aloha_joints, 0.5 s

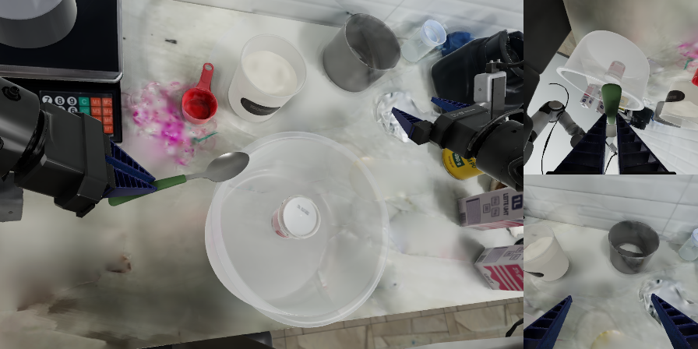R joints 1 -49 -12 -127 -52 61 -85, 434 -309 204, 77 24 -60, 29 -96 -1, 103. L joints -17 56 2 -104 111 95 -45, 276 175 228, -17 -76 -63, 91 12 -39, 14. Camera 152 196 708, 26 -33 -91, -8 -94 32
[-0.299, 0.976, 0.043, -1.819, 1.945, 1.665, -0.791, 0.14, 0.019, -0.851, -0.202, -2.216, -0.905, 1.057, -1.489, 1.00]

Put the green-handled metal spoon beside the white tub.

[-0.649, 0.939, -0.192, -1.574, 2.059, 1.670, -0.818, 0.00, 0.019, -0.851, -0.202, -2.216, -0.905, 1.057, -1.489, 1.00]
